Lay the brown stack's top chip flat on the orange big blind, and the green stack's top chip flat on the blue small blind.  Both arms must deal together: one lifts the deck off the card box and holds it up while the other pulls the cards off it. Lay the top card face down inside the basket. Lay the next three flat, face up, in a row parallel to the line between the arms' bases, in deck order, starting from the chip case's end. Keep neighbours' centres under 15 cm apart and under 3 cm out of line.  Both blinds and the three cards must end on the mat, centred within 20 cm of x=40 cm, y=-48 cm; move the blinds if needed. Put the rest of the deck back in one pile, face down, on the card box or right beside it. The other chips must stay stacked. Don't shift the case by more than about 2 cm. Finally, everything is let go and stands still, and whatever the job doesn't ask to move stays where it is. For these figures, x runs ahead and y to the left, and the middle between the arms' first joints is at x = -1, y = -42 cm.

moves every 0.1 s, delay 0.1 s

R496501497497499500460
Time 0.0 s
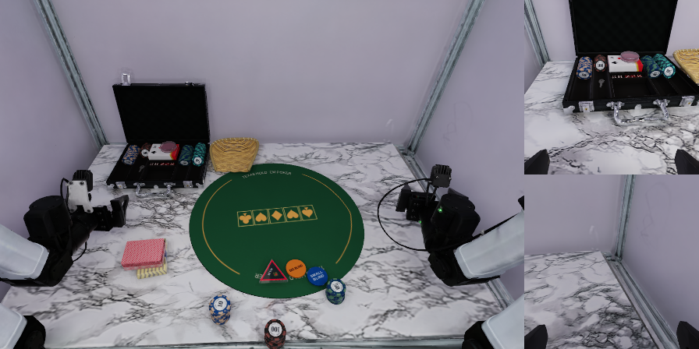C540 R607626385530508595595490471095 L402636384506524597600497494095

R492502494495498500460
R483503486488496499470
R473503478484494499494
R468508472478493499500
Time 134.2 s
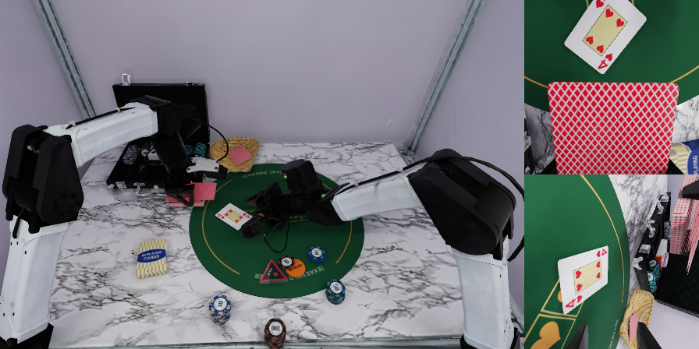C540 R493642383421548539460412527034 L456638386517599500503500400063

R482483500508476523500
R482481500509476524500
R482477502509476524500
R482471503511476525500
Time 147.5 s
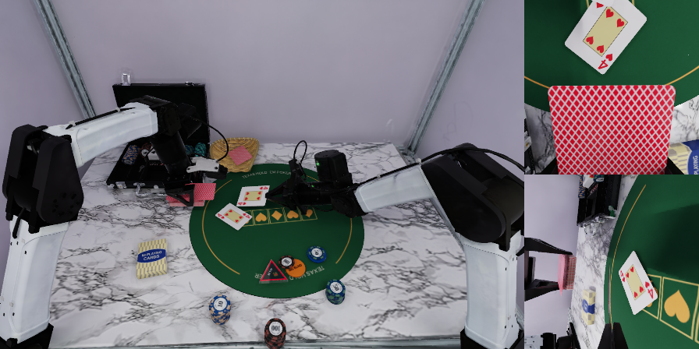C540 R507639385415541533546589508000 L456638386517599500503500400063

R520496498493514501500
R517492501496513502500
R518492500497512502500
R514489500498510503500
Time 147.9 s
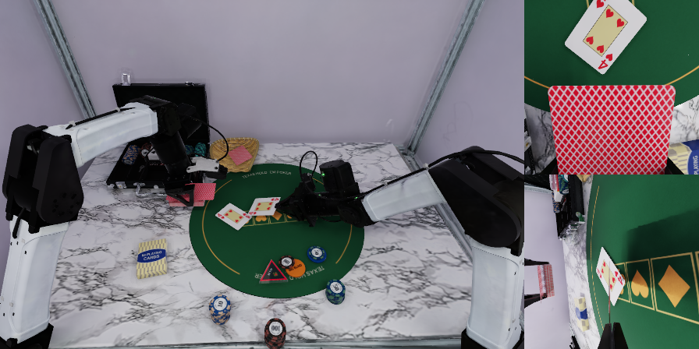C540 R513645382421549538549587491000 L456638386517599500503500400063

R510487503499510503500
R506485504500510503500
R504485504500510503500
R504486504500510503500
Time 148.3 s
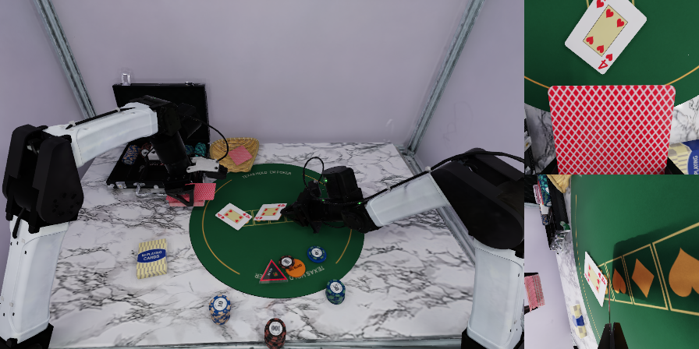C540 R515648382425552541549585481000 L456638386517599500503500400063

R504488504500510502500
R503491503497514501500
R503493504493518500500
R503493503495516500500
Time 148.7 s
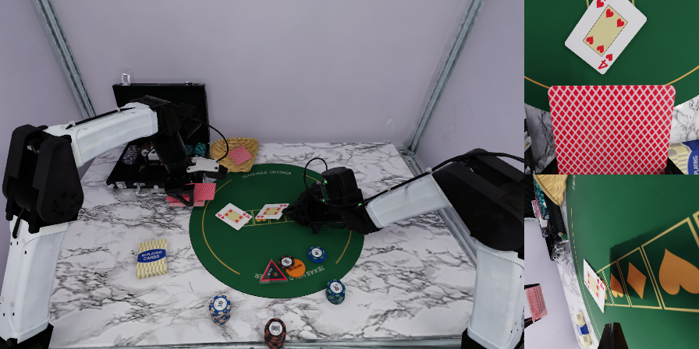C540 R516648383428553545546585474000 L456638386517599500503500400063

R503492502497511500500
R504492503499507500500
R505492503500505500500
R505493503500505499500
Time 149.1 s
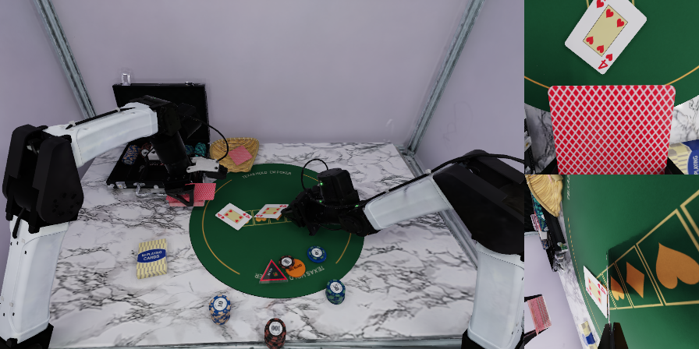C540 R515648383432555548544584467000 L456638386517599500503500400063

R505493503500504499500
R504493503501503499500
R501493502
R499493501
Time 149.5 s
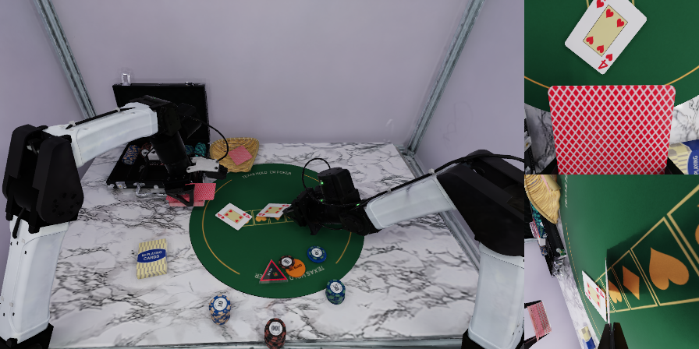C540 R517648383435556551544583465000 L456638386517599500503500400063

R498494501
R497494500
R496494500502499502500
R496494501502499502500
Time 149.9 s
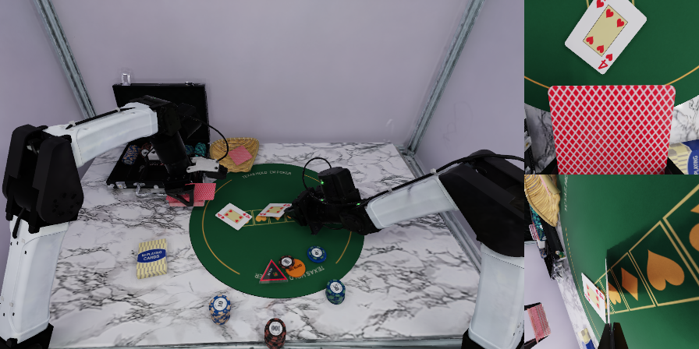C540 R518648383436557551544582464000 L456638386517599500503500400063

R496494500502499502500
R496494501502499502500
R497495501
R497495500
R497495500
R498497500
R498498499
R499501499
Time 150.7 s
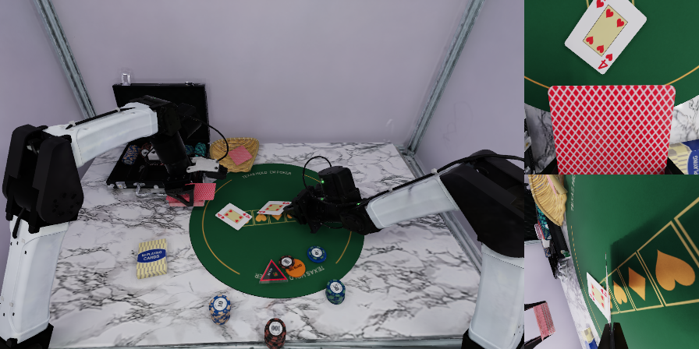C540 R517646384435555552543584466000 L456638386517599500503500400063

R500502499
R501502499
R501502499
R501502499
R501506499
R501509499
R503511498496500496518
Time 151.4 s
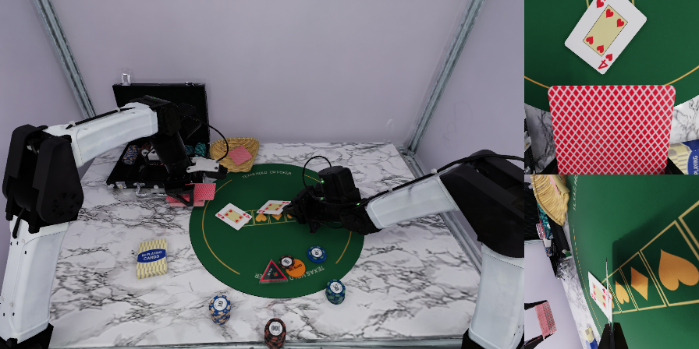C540 R517646384434554553543584467000 L456638386517599500503500400063

R505513496492500492518
R508520494489500487515
R509522493487500484500
R513516491490499487500
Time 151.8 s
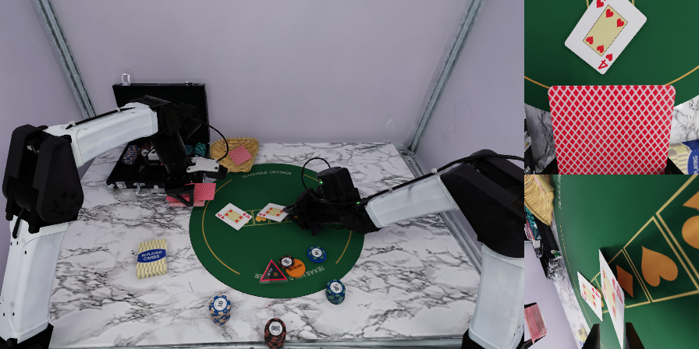C540 R518649382438562548548578460017 L456638386517599500503500400063

R518513487493499490500
R518511489496499492500
R519493488501500498500
R519478488504500502500
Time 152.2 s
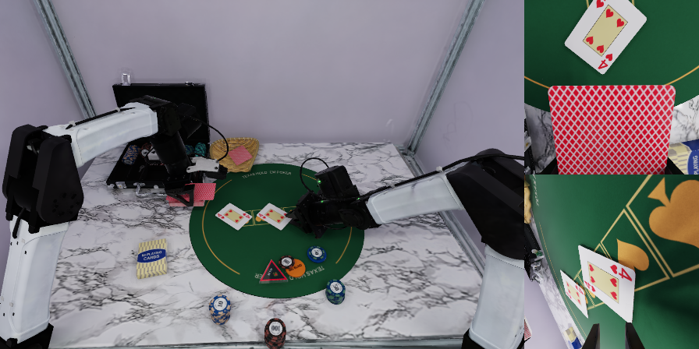C540 R520650379441567544552574457017 L456638386517599500503500400063

R517481491503500502500
R511485499503500502500
R505496503
R504508501
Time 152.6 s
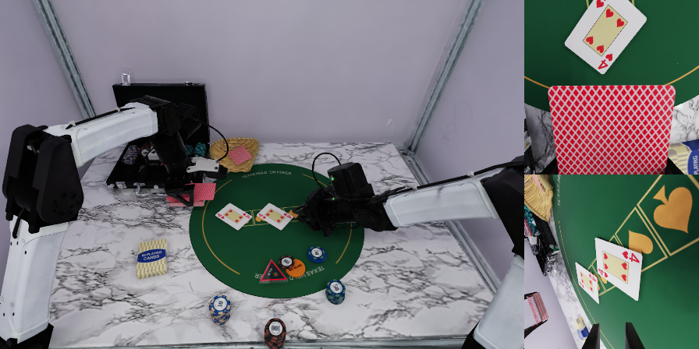C540 R524643377439563548549578460017 L456638386517599500503500400063

R504509500
R504509500
R504509500
R503509500
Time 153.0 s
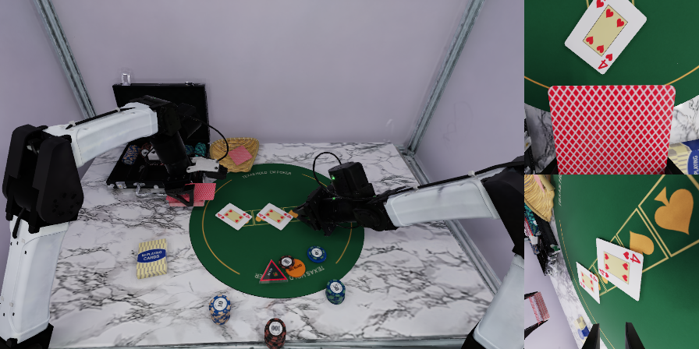C540 R524643377439563548549578461017 L456638386517599500503500400063

R502509499
R501508498
R501506499
R501503499
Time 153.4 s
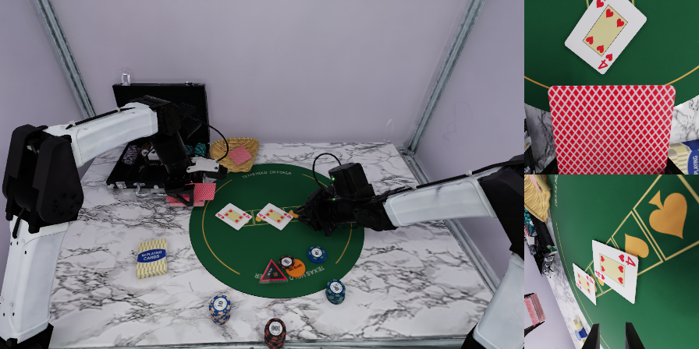C540 R524644377439564547550577460017 L456638386517599500503500400063

R501502499
hold
hold
hold
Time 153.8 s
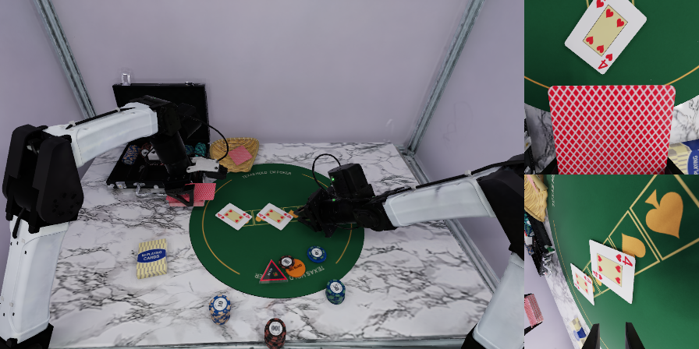C540 R524645377439564547551576460017 L456638386517599500503500400063

R495499501501498502524
R489497502502495505524
R478494505504490510516
R468488509506486515500
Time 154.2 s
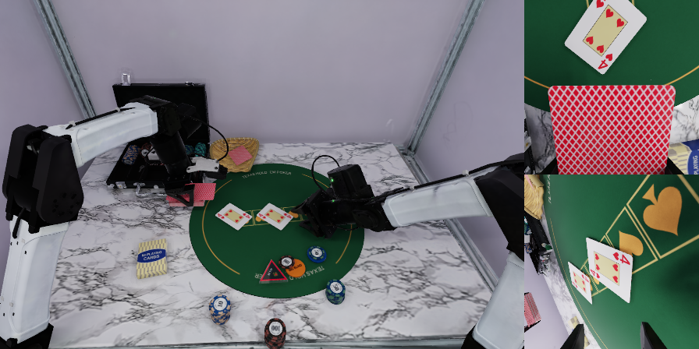C540 R523647376437564544551576460040 L456638386517599500503500400063

R460481512509483520500
R454472515511481523500
R451463517513480525500
R450459517514480526500
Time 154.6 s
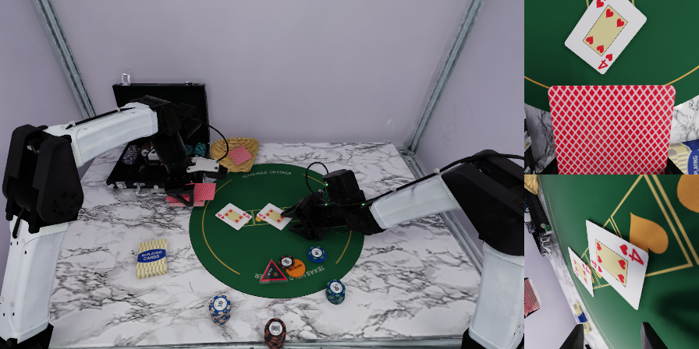C540 R514649377423554534544583467040 L456638386517599500503500400063

R451459515514480526500
R453460513514480526500
R454462511513480526500
R455461510512480526500
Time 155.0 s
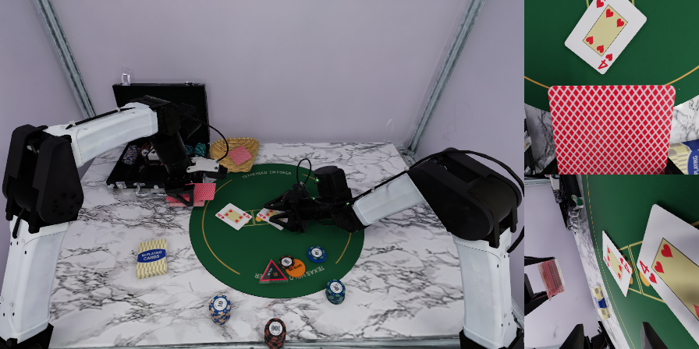C540 R502645381409535523531593481040 L456638386517599500503500400063

R455461508511479526500
R456461506511479526500
R458462504510480524500
R460464500510482521500
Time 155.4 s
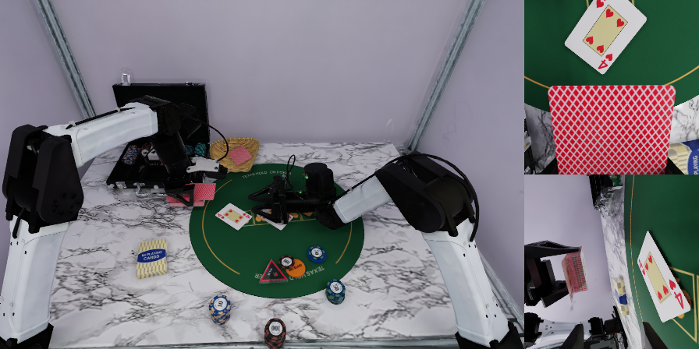C540 R493642386402517511516598490040 L456638386517599500503500400063

R461466495508486516500
R463468492506490511500
R465471492504494508500
R467475494503496505500
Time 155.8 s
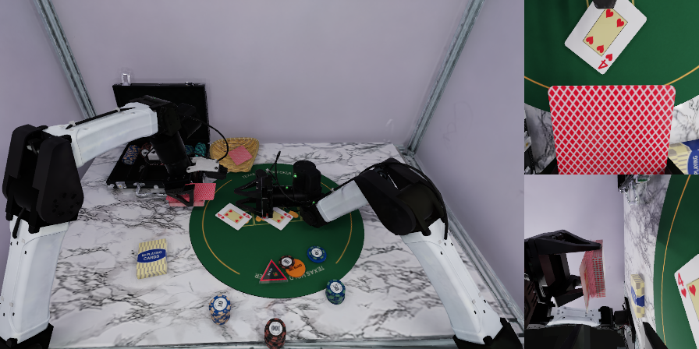C540 R481637386400503499503600497040 L456638386517599500503500400063

R476482497502498504500
R479487499
R481491500
R480491501
